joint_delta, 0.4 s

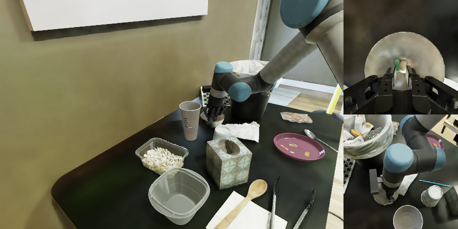R joints -205 -46 95 -152 -89 5, 697 -170 48, 20 -8 -98, -50 -87 -3, 19. Camera 207 598 553, 63 -62 -47, -71 -70 -4

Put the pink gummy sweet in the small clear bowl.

R461327661513499480512
